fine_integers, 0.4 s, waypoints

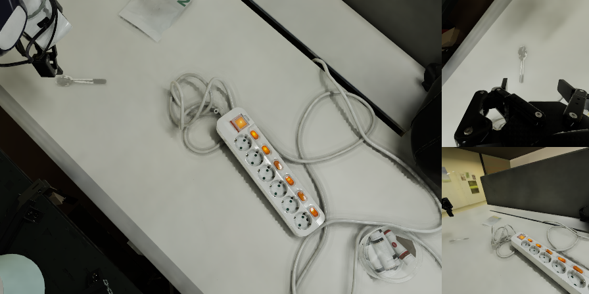R 402 270 137, 0 1 -100, 74 68 1, 88. Camera 311 -277 1039, 19 18 -97, 69 -73 0
40181,27043,13742,-12605,-28747,-166,8760

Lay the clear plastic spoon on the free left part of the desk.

39694,26680,14144,-12461,-28764,30,8752
